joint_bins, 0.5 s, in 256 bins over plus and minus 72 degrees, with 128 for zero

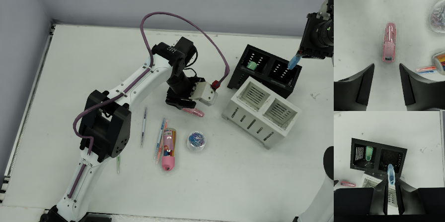R joints 2 119 133 -69 7 12, 487 -301 255, 56 -10 -82, -20 -98 -3, 13. L joints -31 141 126 -66 27 78, 418 9 48, -12 -47 -88, -94 34 -5, 51. Camera 20 51 845, 41 2 -91, 6 -100 1

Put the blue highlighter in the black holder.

128 128 128 128 128 128 1 128 128 129 128 128 128 147
